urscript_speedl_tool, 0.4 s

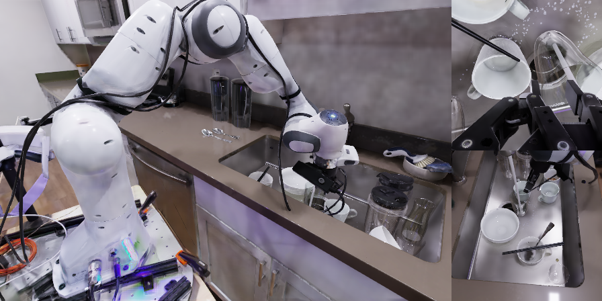R 356 519 673, 19 94 29, -59 -13 80, 34. Camera 467, -1 46 89, 100 2 0

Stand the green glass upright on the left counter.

speedl(in_tool([0.003, 0.001, 0.053, 0.01, -0.01, -0.01]), a=5)
rq_move(156)
